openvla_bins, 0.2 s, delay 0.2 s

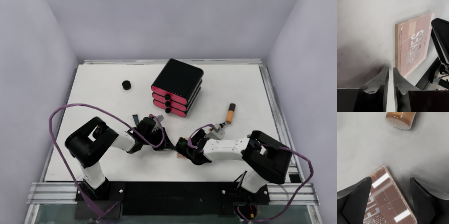R 154 147 995, 33 -30 90, 76 65 -6, 56. L 18 166 999, 77 12 63, 62 -34 -71, 9. Camera 959, -2 -51 -86

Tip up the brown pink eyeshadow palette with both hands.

123 127 127 128 129 128 160 132 128 126 128 130 128 25
